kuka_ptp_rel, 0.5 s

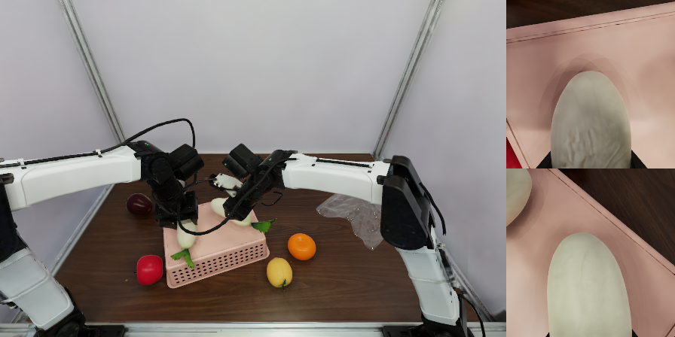R joints 57 124 110 -44 -2 -4, 294 60 118, 25 44 -86, 87 -49 1, 41. L joints -41 93 76 -63 1 -51, 247 185 119, 11 -11 -99, 18 -97 13, 51. Camera -173 1 651, 78 0 -63, 0 -100 0

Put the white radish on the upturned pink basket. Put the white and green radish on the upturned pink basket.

R: PTP_REL {A1 0.07, A2 0.50, A3 1.15, A4 -1.37, A5 -0.01, A6 0.10}
R: GRIP(66.9)
L: PTP_REL {A1 -0.27, A2 -0.10, A3 -0.24, A4 0.22, A5 -0.48, A6 -0.07}
L: GRIP(76.5)
